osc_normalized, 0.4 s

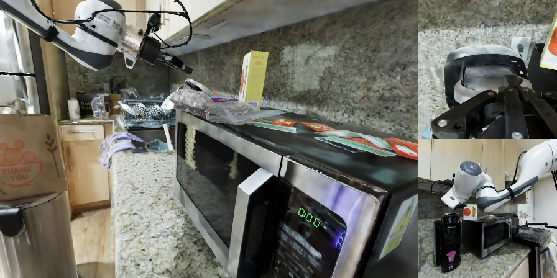R 800 111 396, 82 -43 -37, -46 -89 0, 0. Camera 315 -465 366, 70 66 -28, 70 -71 7

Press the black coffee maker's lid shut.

[-0.084, 0.038, -0.260, -0.002, 0.001, 0.000, 1.00]
